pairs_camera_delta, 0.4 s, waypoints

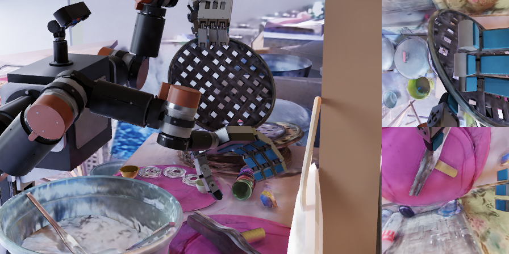R 114 153 1593, 29 95 -9, -90 23 -37, 129, tips -102 -38 148, -157 -192 133, -126 -207 132, -97 -225 130. L 44 -281 2118, 7 62 78, 38 71 -59, 0, tips -100 70 133, -84 91 118, -47 85 84, -23 101 74. Camera 825, 0 -95 -32

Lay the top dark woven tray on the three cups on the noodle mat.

R: position x=+0 y=+0 z=+0 rotation rx=+0.1 ry=+0.0 rz=+0.0 grip=+2 thumb thumb_x=+0 thumb_y=-1 thumb_z=+0 index index_x=+0 index_y=+0 index_z=+0 middle middle_x=+0 middle_y=+1 middle_z=+0 ring ring_x=+0 ring_y=+0 ring_z=+0 | L: position x=-38 y=+86 z=-124 rotation rx=-0.6 ry=+3.9 rz=+4.8 thumb thumb_x=+0 thumb_y=+0 thumb_z=+0 index index_x=+0 index_y=+0 index_z=+0 middle middle_x=+0 middle_y=+0 middle_z=+1 ring ring_x=+0 ring_y=+0 ring_z=+0
